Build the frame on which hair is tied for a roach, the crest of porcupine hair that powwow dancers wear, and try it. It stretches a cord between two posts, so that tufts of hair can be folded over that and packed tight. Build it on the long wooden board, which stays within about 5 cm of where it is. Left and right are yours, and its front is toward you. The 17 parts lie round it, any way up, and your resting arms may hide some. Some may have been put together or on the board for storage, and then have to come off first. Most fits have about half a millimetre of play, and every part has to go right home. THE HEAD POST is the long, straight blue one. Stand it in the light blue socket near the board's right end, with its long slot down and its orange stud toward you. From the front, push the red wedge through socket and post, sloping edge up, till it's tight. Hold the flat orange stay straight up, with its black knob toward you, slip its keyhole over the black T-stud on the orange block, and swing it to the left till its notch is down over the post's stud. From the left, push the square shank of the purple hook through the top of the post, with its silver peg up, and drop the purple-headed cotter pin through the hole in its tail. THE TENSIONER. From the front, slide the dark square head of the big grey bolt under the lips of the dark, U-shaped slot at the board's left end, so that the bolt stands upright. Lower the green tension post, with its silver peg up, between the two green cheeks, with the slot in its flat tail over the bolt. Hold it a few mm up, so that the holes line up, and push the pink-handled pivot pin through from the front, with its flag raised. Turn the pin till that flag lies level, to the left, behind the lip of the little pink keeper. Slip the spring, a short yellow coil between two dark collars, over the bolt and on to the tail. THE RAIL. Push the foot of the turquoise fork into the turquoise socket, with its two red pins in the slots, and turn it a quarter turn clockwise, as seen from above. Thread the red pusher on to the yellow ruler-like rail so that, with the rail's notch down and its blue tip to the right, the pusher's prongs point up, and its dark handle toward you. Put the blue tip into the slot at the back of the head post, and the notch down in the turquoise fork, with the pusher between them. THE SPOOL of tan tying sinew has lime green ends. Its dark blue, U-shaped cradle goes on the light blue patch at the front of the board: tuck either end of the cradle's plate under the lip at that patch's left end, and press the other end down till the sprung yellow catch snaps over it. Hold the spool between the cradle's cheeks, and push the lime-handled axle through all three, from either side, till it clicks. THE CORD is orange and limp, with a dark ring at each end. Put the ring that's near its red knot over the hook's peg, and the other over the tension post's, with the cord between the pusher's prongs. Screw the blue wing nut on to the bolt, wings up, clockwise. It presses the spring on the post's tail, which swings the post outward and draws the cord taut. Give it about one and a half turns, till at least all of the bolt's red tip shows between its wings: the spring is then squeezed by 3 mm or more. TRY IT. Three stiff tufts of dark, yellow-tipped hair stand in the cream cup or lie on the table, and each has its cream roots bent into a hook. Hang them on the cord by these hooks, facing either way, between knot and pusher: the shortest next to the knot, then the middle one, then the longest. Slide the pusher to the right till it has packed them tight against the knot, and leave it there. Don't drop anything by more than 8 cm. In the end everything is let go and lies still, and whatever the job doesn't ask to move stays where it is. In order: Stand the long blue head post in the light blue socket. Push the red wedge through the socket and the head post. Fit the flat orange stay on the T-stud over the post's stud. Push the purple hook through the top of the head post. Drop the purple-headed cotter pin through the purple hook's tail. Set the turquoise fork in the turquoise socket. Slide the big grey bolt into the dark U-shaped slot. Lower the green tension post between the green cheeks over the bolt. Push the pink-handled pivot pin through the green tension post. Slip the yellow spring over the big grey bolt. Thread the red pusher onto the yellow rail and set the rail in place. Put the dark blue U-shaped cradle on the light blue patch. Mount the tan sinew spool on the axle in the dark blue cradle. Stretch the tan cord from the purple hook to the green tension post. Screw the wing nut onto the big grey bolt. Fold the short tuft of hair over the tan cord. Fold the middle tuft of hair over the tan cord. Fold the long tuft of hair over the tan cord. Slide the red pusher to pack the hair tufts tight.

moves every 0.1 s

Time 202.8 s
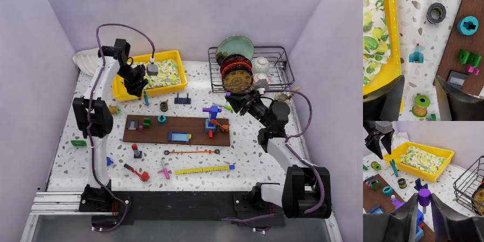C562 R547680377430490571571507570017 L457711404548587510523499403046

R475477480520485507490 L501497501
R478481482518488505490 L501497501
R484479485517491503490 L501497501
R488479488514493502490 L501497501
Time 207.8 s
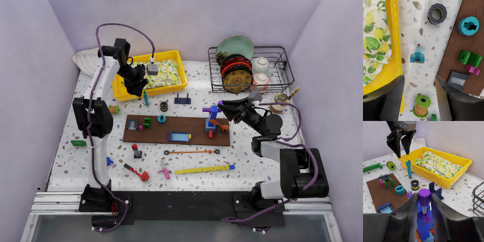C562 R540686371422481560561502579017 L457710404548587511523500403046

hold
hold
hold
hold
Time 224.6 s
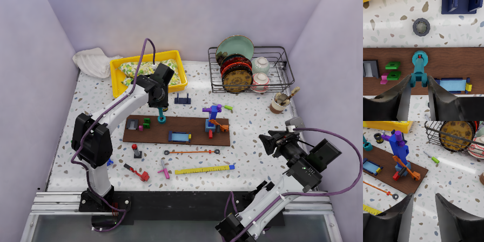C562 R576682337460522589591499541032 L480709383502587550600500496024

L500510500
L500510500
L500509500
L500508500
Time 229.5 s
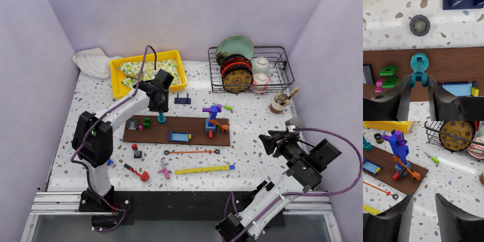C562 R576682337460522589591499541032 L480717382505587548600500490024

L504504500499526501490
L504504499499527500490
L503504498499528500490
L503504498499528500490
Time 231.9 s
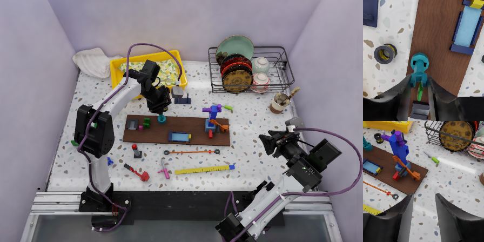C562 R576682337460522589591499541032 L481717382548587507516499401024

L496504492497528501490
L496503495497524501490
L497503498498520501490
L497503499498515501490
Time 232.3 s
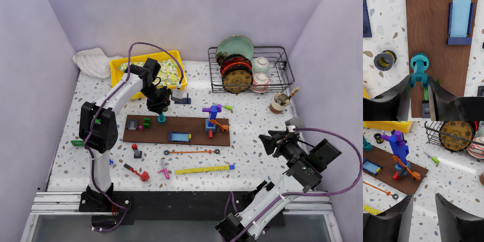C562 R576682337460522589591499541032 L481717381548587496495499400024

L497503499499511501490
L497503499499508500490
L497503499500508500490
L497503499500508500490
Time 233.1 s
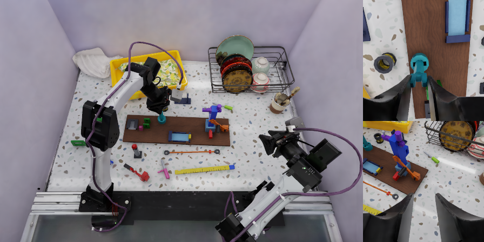C562 R576682337460522589591499541032 L481717382549587492489498401024

L497503500501504501490
L498503500
L498502501
L498502501
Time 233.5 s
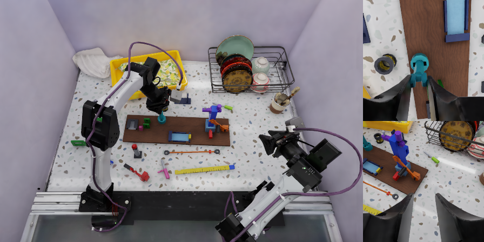C562 R576682337460522589591499541032 L481717381549587491486498401024

L498503501
L498502501
L499502501
L499502501
L499502501
L499502501
L499502501
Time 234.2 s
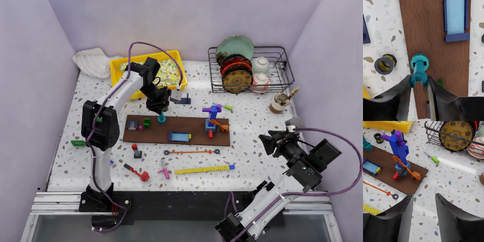C562 R576682337460522589591499541032 L481717381549587491485498401024

L499502501500499501524
L499502501500499501524
L499502500499498501522
L503494498499495499500
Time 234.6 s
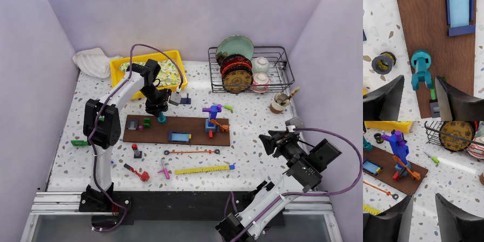C562 R576682337460522589591499541032 L479721382545589490482498402047

L505487497500495497500
L505487497500495497500
L505488496499495497500
L499480492498497497500
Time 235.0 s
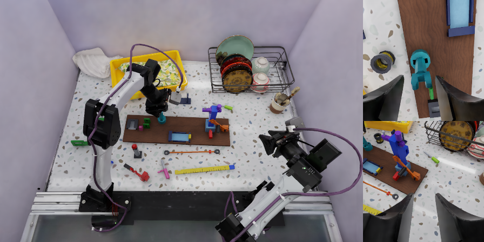C562 R576682337460522589591499541032 L479720382545589490485497401048

L494474488497500497500
L489464495499501497500
L485456505501500496500
L489462509503501496500
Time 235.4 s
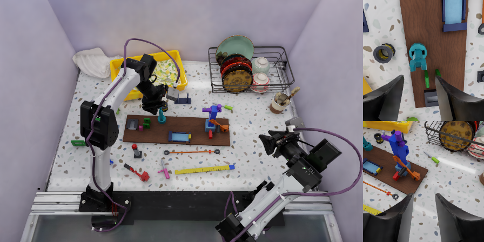C562 R576682337460522589591499541032 L477714382546588491487496401048

L494476504502502496500
L499493496499503498500
L502497494498504498500
L503497496499503498500
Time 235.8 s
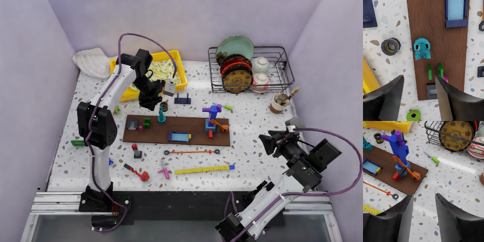C562 R576682337460522589591499541032 L474708383547588493488498401048

L503497497499503498500
L503497499500503498500
L503497500
L502498502
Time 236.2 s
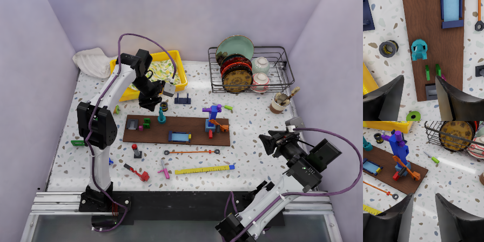C562 R576682337460522589591499541032 L475708382548587491486498401048

L502499502
L501501502
L500502501
L500503501
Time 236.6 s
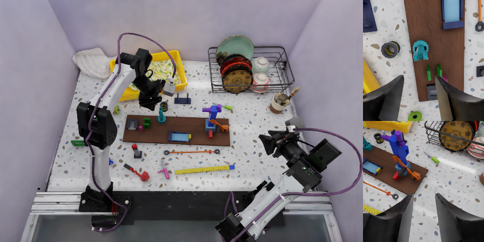C562 R576682337460522589591499541032 L475707383549587492485499401048

L500503501
L500503501
L500503501
L500502501
L500502501
L500502501
L500503500
L500503499
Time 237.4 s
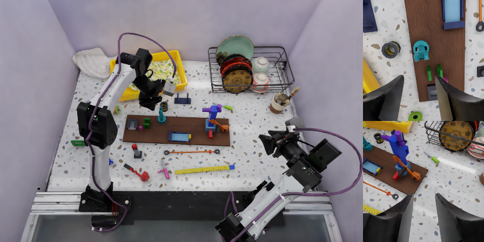C562 R576682337460522589591499541032 L475707383549587492485499401048

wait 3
L490495490500497504500
L480489480500494507500
L475486474500493509500
L474479465502492509500
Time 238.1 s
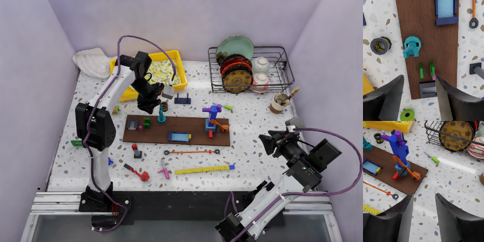C562 R576682337460522589591499541032 L472708378545589490488495401048

L475476460504492508500
L477481457503492508500
L477485459503493508500
L478490460502493508500
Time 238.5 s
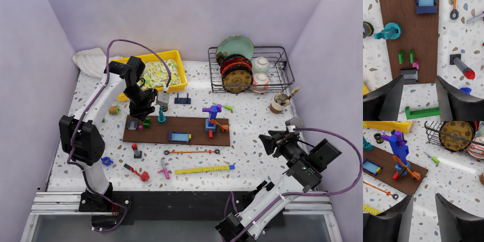C562 R576682337460522589591499541032 L466702366541591493494495400048

L478494461502494508500
L475497459503494508500
L472498460504494508500
L474499465505494508500
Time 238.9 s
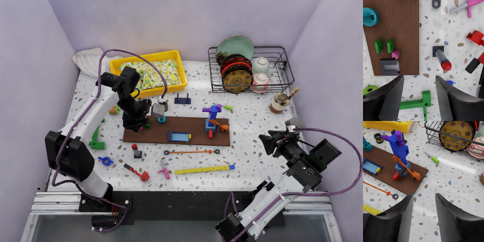C562 R576682337460522589591499541032 L460701353536593495498495400048

L475507468506494508500
L476515472507494509500
L479520475506495508500
L485521485506496507500
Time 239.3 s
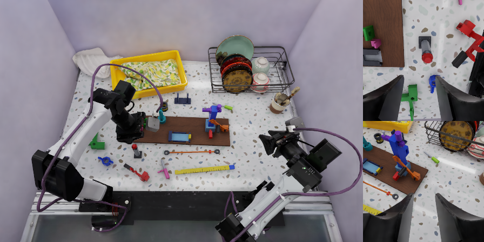C562 R576682337460522589591499541032 L454705343531595499501498400048

L491521494506497505500
L495522498505498505500
L496520499505498504500
L496513501505498503500
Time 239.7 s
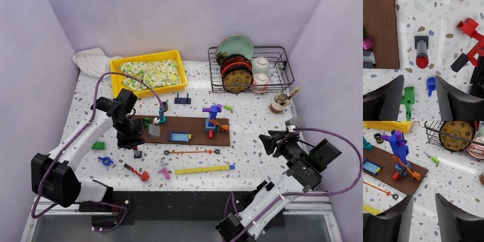C562 R576682337460522589591499541032 L453710341528596499502499400048

L496509500505498503500
L496507499504499503500
L495509496502499503500
L495510495501499503500
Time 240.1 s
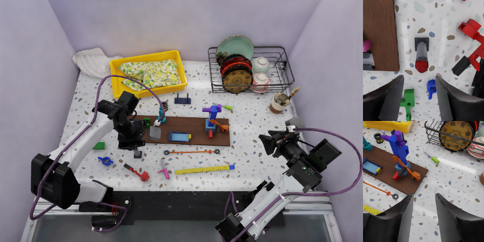C562 R576682337460522589591499541032 L453713340528596500501500400048

L494510494501499504500
L495509495501499503500
L495506496502499503500
L494504498502499503500
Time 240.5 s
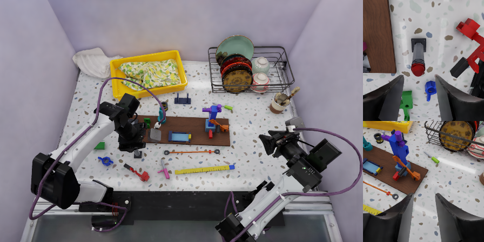C562 R576682337460522589591499541032 L453715339527596499501499400048

L495502499502499503500
L495502499502499503500
L495502499502499503500
L494502499502498503500
L495502499502498502500
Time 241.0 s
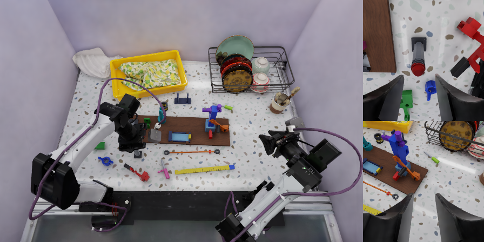C562 R576682337460522589591499541032 L453715339526597500501500400048

L496501499
hold
hold
hold
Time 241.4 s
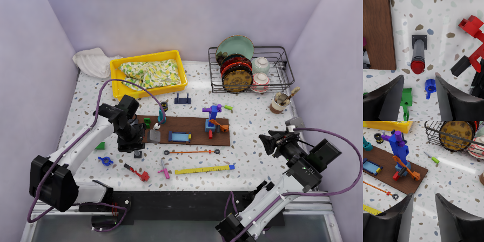C562 R576682337460522589591499541032 L452715339525597502502501400048

hold
hold
L504509504501500499500
L507516508502499499500
L509518509503499498500
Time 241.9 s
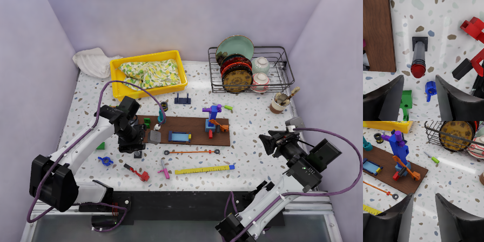C562 R576682337460522589591499541032 L452717339525597502502502400048

L509518509
L508517508501499499500
L506516506
L505513504
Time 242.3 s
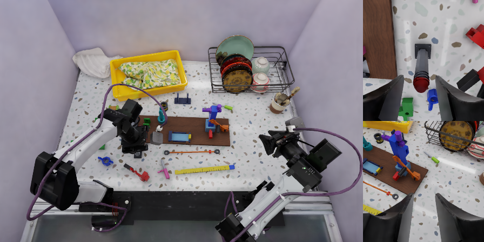C562 R576682337460522589591499541032 L454722340526596504503504400048

L503512502499500501500
L503511500
L502512498497501501500
L501512497497501501500
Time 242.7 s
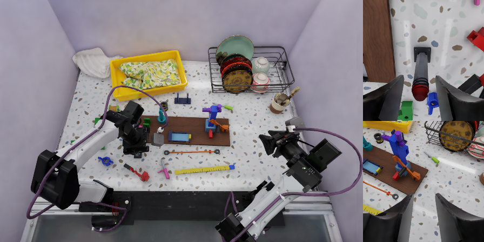C562 R576682337460522589591499541032 L455725340526597504503503400048

L501512497497501501500
L501509498
L501506499
L502504500
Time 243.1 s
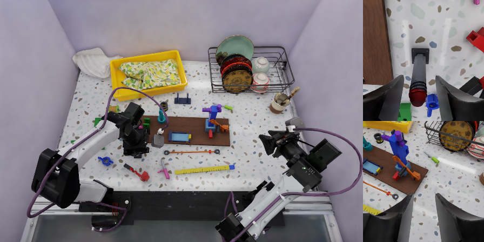C562 R576682337460522589591499541032 L455726339525597503503502400048

L501504500
L501504500
L501504500
L501503500
hold
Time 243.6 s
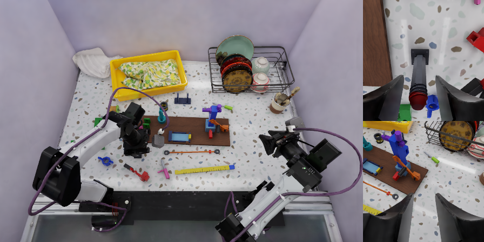C562 R576682337460522589591499541032 L455727339525597502503501400048

hold
hold
hold
L501499500500500500460
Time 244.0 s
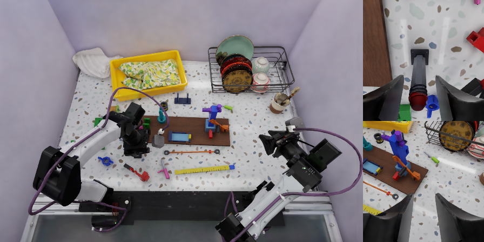C562 R576682337460522589591499541032 L455727339525597501503501400048

L501499500500500500460
L501499500500500500471
L500499501500500500488
L500499501500500500488
L500499501500500500488
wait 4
L496487495498501501490
L493474489495503503490
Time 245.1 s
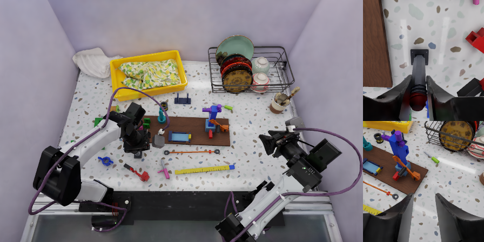C562 R576682337460522589591499541032 L455726339524597500502500400021

L487462503496505503490
L483454517498508503490
L478464529499508503490
L476477532498507503490
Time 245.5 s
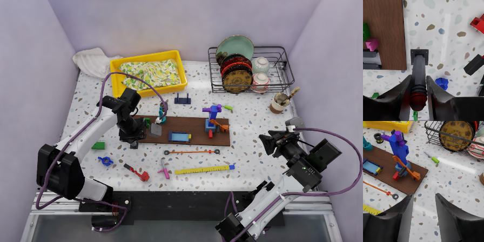C562 R576682337460522589591499541032 L452714347523597500499500400021

L477487530498508503490
L482492533499506500490
L487492536501505497490
L491493532502503496490
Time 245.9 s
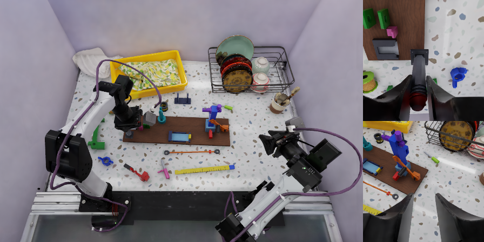C562 R576682337460522589591499541032 L446713359522598499497499400021

L496501523502502496490
L500507514503501496490
L502512509503501497490
L502515508503501497490
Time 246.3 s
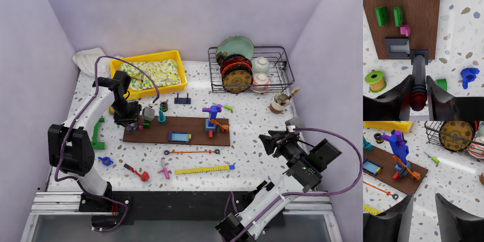C562 R576682337460522589591499541032 L446714364524597501496502400021

L501519504
L500518501
L499515498499500498490
L499513497498500498490
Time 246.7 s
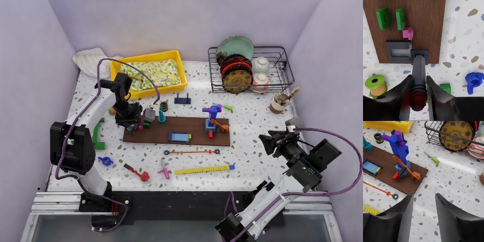C562 R576682337460522589591499541032 L446718365524597501496502400021

L499513495
L499514493497501499490
L499514492497501499490
L499511493497501499490
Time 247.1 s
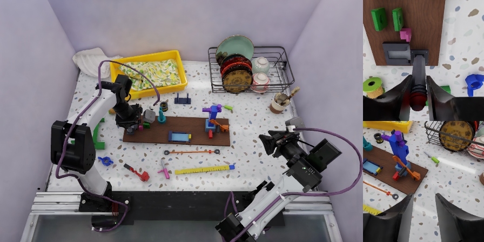C562 R576682337460522589591499541032 L446720364524597500497501400021

L499508494
L499507495
L499506495
L499505495
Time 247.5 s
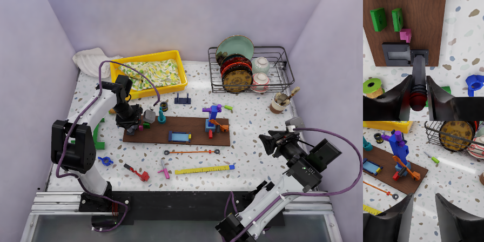C562 R576682337460522589591499541032 L446721365524597500496501400021

L499505494
L499504495
L500503496
hold
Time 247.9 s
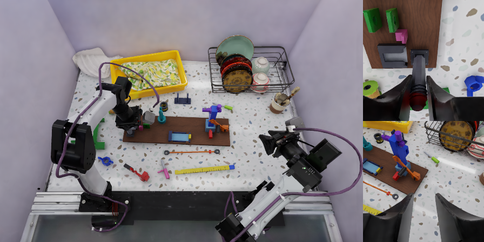C562 R576682337460522589591499541032 L445722363524597498496499400021

hold
hold
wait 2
L500501502501499501490
L501503503502499502490
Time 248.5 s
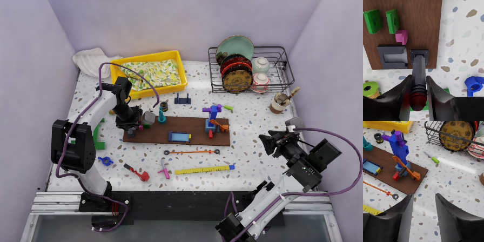C562 R576682337460522589591499541032 L446723363525597498496499400021

L500504504
L500504504
L499503505
L499503505
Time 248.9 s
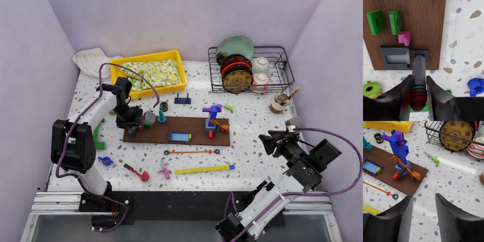C562 R576682337460522589591499541032 L446723364525597500496501400021

L499503504
L499503503
L499502502
L499501502
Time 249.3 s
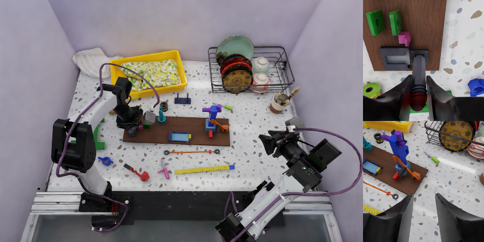C562 R576682337460522589591499541032 L446724365525597499496501400021

L499501502
L498500502
L498499503
L498499502
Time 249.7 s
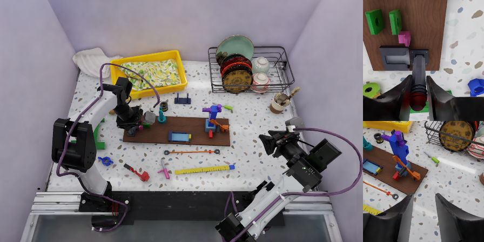C562 R576682337460522589591499541032 L446724365524597499496500400021

L498499503
L498499503
L499499502
L499499502
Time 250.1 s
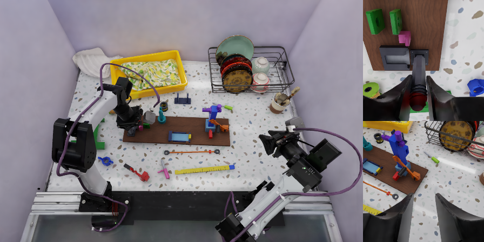C562 R576682337460522589591499541032 L446724365524597499497500400021

L499499502
L499499502
hold
hold
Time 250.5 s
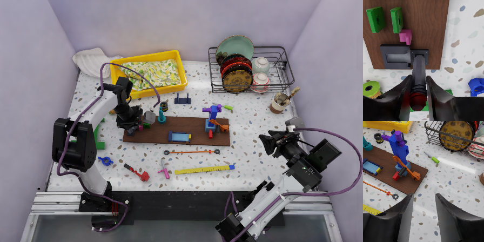C562 R576682337460522589591499541032 L445724365523597500497500400021

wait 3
L503499500
L505498500
L504498502
L503499503501501499490
